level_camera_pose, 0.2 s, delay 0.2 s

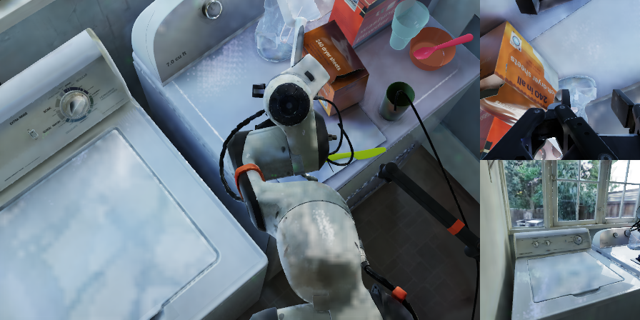R 99 1098 573, 6 85 53, -100 3 6, 44. Camera 1295, 0 94 34, 100 0 0
R525775393506585553400503506044

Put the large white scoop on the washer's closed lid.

R530776406508583556401501513044
